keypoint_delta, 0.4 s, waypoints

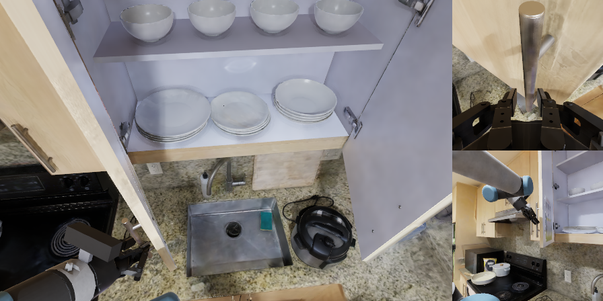R -197 547 197, 26 73 63, 92 0 -38, 28. Camera 1432, 0 75 66, 100 0 0

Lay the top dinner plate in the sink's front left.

R485479458496501500504501497
